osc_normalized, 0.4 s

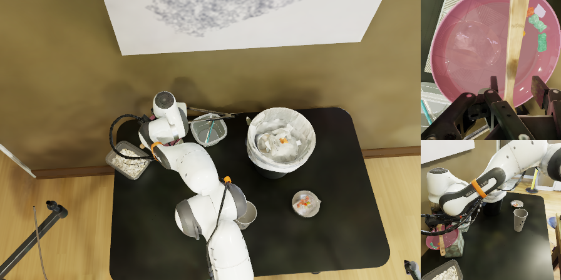R 791 303 201, 28 12 -95, 60 75 27, 45. Camera -23 97 1602, 46 0 -89, 0 -100 0

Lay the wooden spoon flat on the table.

[0.000, -0.001, -0.001, 0.000, 0.000, 0.000, -0.01]
